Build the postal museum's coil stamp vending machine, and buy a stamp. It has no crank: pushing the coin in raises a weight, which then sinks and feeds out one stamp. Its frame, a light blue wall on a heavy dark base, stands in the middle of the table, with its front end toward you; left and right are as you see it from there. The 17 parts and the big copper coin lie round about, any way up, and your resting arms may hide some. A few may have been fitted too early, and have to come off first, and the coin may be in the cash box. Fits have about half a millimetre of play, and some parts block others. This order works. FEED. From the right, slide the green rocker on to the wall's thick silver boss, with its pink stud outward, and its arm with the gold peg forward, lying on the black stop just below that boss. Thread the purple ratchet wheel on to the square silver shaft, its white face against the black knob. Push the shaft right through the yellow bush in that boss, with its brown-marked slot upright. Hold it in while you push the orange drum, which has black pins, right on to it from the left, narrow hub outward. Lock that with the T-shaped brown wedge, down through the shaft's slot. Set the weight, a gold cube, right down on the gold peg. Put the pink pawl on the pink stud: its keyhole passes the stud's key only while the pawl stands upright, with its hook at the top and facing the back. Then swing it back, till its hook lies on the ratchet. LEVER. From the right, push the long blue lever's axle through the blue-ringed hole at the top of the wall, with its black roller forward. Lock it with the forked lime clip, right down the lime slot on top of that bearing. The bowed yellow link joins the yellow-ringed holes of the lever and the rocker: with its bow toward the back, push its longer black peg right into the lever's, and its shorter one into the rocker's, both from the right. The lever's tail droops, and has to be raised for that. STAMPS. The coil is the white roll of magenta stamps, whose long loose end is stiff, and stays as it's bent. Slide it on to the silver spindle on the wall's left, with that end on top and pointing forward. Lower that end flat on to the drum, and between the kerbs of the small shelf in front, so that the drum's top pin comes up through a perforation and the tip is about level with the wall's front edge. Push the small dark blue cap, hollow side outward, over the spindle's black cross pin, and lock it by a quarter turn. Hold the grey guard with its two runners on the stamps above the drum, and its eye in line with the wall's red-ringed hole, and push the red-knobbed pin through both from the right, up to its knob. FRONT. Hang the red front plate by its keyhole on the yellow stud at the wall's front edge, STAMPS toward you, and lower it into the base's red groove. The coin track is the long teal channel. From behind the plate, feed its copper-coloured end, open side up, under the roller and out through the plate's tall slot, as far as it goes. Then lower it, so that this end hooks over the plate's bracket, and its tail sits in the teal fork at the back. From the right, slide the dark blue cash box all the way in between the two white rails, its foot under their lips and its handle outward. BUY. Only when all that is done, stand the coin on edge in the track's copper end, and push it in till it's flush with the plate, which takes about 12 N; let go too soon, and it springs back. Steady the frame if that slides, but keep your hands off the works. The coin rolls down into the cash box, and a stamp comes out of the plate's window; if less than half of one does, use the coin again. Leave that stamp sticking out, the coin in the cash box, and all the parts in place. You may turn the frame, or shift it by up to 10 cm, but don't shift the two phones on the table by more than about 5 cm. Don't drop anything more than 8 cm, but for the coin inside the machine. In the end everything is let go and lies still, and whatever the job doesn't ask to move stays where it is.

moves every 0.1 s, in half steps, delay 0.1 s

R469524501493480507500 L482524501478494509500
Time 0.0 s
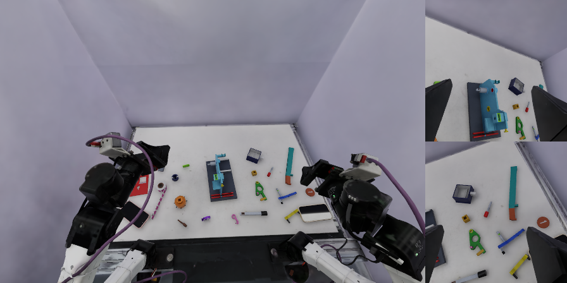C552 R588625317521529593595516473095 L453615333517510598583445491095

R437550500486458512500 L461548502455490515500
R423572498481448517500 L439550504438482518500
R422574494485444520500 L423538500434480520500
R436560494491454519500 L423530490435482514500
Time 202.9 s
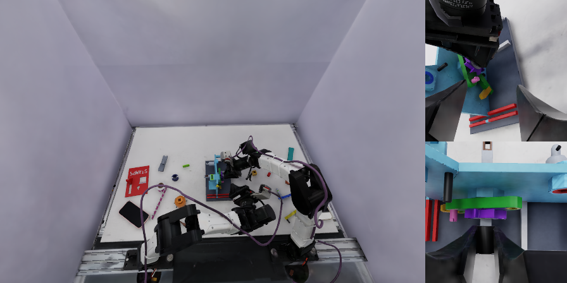C552 R513702351418556492494506600020 L530692332498523597574565486060

R484494499501490504490
R490496500501492508490
R486496498502498511490
R483496493502500512490
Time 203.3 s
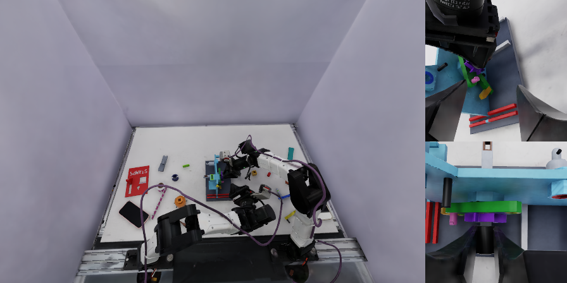C552 R513702351418556490493507600020 L530692332498523597574565486060

R481496493503504507490
R483494493504504501490
R485494494505500497490
R486494496507496493490
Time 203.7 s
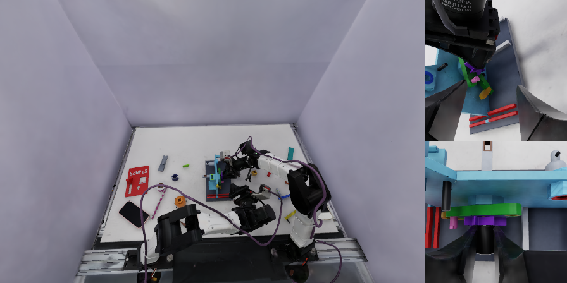C552 R512702351416554491495509600020 L530692332498523597574565486060

R488494498509494495490
R492494501509494497490
R492494501507496497490
R490494500507496497490
R490494500507496497490
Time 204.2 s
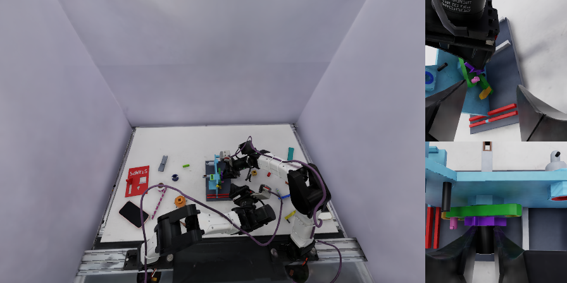C552 R512702351416554491495508600020 L530692332498523597574565486060

R490494500507496497490
R490494500507496497490
R490494500507496497490
R490494500507496497490
R490494500507496497490
R488494498511494498490
R486494496514494498490
R486496498516494499490
R486496498520494499490
R488498498523494498490
R488498498527494498490
R488498498525494498490
R488498498523496498490
R488498498519496495490
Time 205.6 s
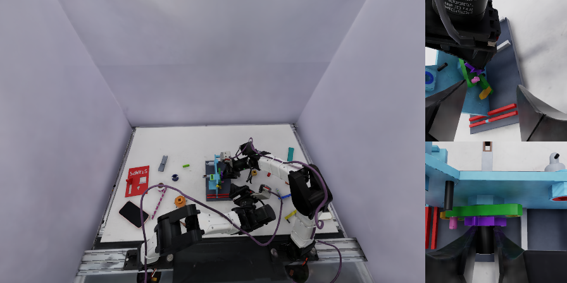C552 R512702351415553493495505600020 L530692332498523597574565486060

R488498498517496495490
R488498498517496495490
R488498498517496495490
R488498498517496495490
R488498498517496495490
R488498498517496495490 L498502486484518512500
R488498498517496495490 L497506469466534521500
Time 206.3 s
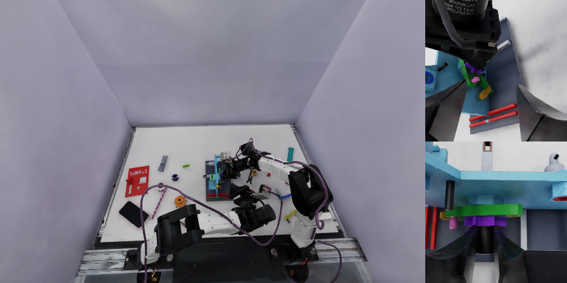C552 R512702351415553493495504600020 L530692332498523597574565486060

R488498498517496495490 L485500443451554529500
R488498498517496495490 L472488423442566533500
R488498498517496495490 L455488400438574535507
R488498498517496495490 L448498384435578536507
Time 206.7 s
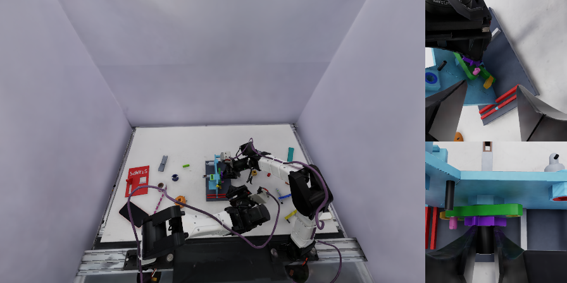C552 R512702351415553493495504600020 L526690326514542590563566459061

R488498498517496495490 L432516368433582538508
R488498498517496495490 L420530352433586540500
R488498498517496495490 L401540348432588544506
R488498498517496495490 L386540350436590546505
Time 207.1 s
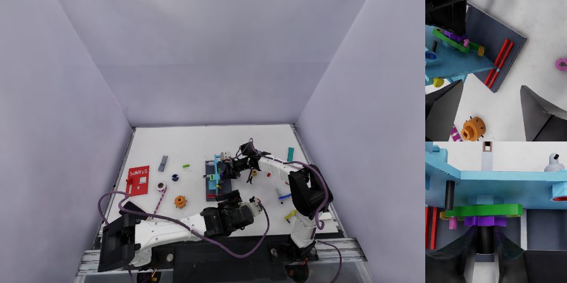C552 R512702351415553493495504600020 L516686311535567566536555425070

R488498498517496495490 L373544372443586550507
R488498498517496495490 L361548395451584553500
R488498498517496495490 L361552443464574559500
R488498498517496495490 L365550484475566565500
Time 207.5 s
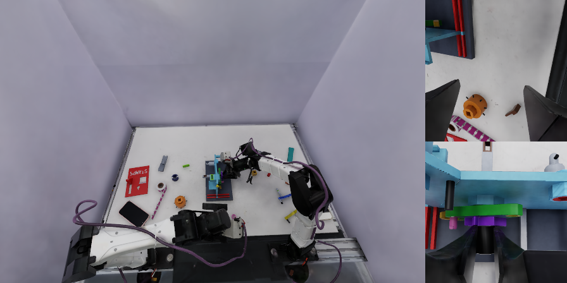C552 R512702351415553493495504600020 L499688295540585534496539408076

R488498498517496495490 L377546533488556573500
R488498498517496495490 L384544565496552578500
R488498498517496495490 L387544587493548582500
R488498498517496495490 L389536602491548584500
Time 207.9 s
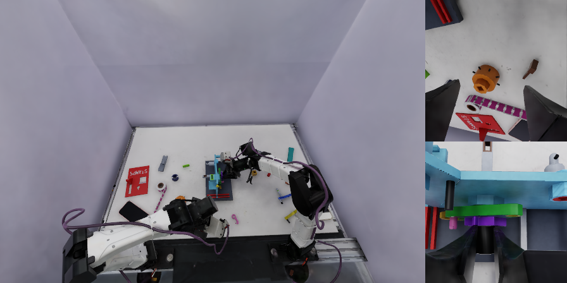C552 R512702351415553493495504600020 L480693302516596524467528410077

R488498498517496495490 L403530602489542571500
R488498498517496495490 L412530595486536561500
R488498498517496495490 L430542558485526544500
R488498498517496495490 L443552529483518530500
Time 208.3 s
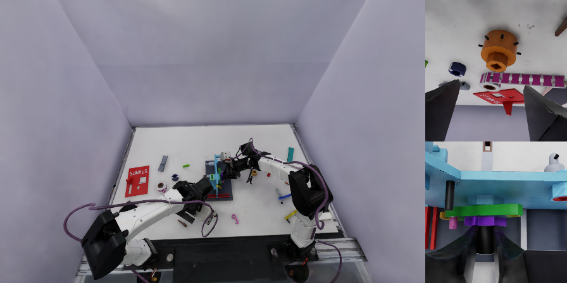C552 R512702351415553493495504600020 L466700318487597519450510414077

R488498498517496495490 L468538507487514518500
R488498498517496495490 L482530497490510511500
R488498498517496495490 L491520494492508509500
R488498498517496495490 L491518491493506507500
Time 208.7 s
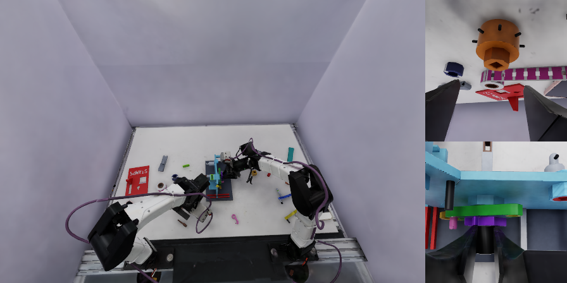C552 R512702351415553493495504600020 L461703322481597517446504416077

R488498498517496495490 L490518488491504509500
R488498498517496495490 L488516488491504509500
R488498498517496495490 L489514490491504507500
R488498498517496495490 L491508491493502505500
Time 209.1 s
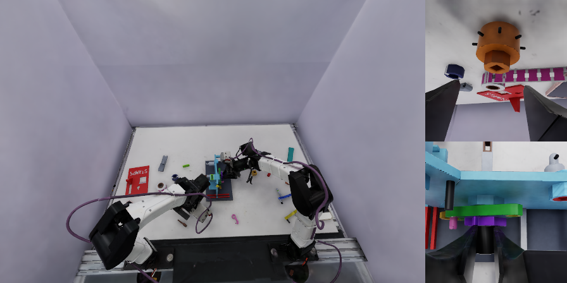C552 R512702351415553493495504600020 L461704321480597516444503417077

R488498498517496495490 L493504493
R488498498517496495490 L495502495
R488498498517496495490 L497500495
R488498498517496495490 L497500495
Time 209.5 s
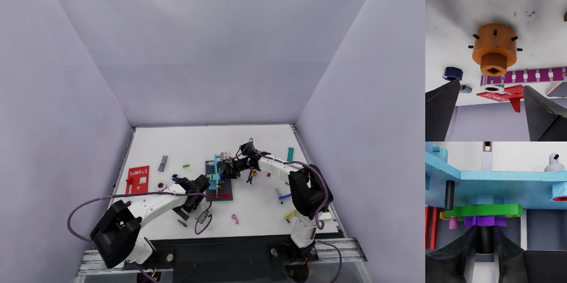C552 R512702351415553493495504600020 L461705321479597515443501418077

R488498498517496495490 L499500496
R488498498517496495490
R488498498517496495490
R488498498517496495490
